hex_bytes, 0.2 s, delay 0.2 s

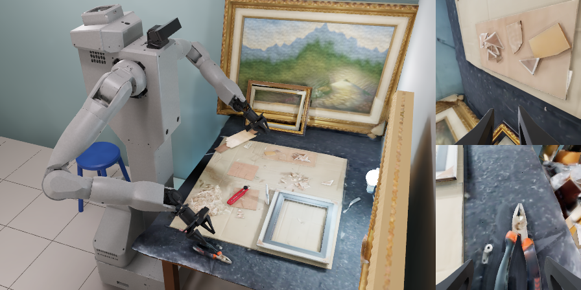R -39 1232 1144, 70 59 -40, -49 -1 -87, 66. L 268 1189 1872, 71 62 -33, -56 79 26, 23. Camera 1301, 0 56 83, 100 0 0

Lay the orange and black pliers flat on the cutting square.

7F17F77FE80980D7FC41B800800800800800800BA8
